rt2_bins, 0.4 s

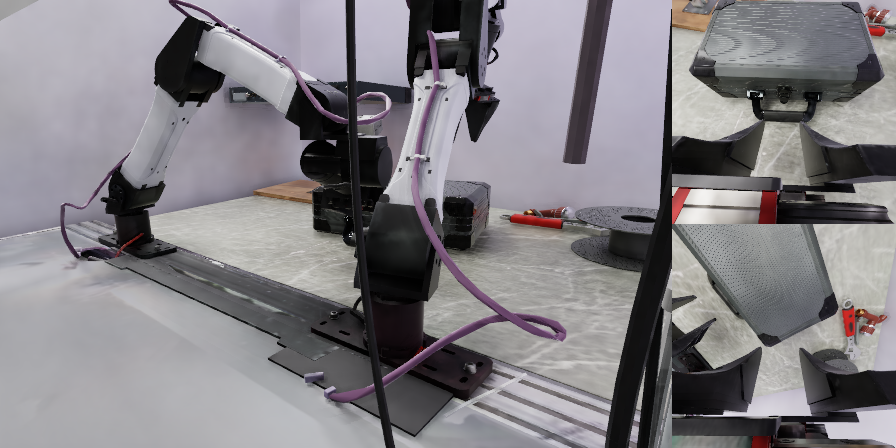R 421 -166 210, 13 37 -92, 96 -28 2, 60. L 244 -78 87, 90 22 -38, 24 -97 1, 59. Camera -373 -551 264, 73 64 -26, 66 -75 -1

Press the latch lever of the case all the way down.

0 128 128 128 128 128 128 79 128 128 128 129 128 128 80
